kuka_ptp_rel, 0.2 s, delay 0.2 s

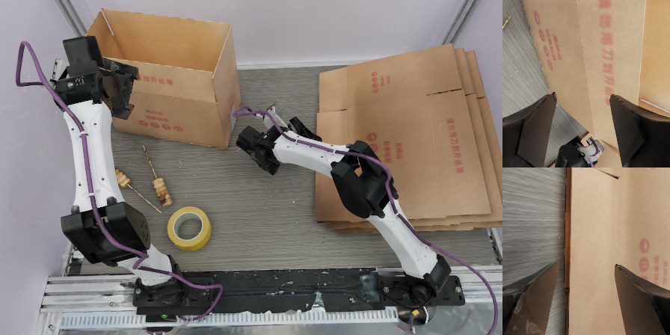R joints 49 141 113 -58 66 27, 405 -60 74, 71 -57 -41, -5 -63 78, 63. L joints 15 92 102 -57 -2 -62, 410 387 314, 67 21 -72, 74 -29 61, 59. Camera -148 64 963, 47 4 -88, 0 -100 -5

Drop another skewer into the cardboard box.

R: GRIP(63.1)
L: PTP_REL {A1 0.02, A2 -0.25, A3 -2.84, A4 0.00, A5 -0.12, A6 3.95}
L: GRIP(59.6)
